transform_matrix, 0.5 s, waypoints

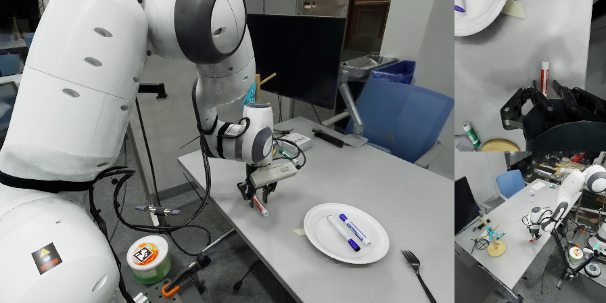R 508 225 17, 0 0 -100, -98 19 0, 48. Camera 82 -313 622, 44 74 -51, 84 -54 -6
matrix: -0.190 -0.982 -0.002 0.508 -0.982 0.190 -0.003 0.225 0.003 0.001 -1.000 0.017; gripper: 0.048

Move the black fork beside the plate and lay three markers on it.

matrix: -0.193 -0.981 -0.005 0.510 -0.981 0.193 -0.003 0.226 0.004 0.004 -1.000 0.014
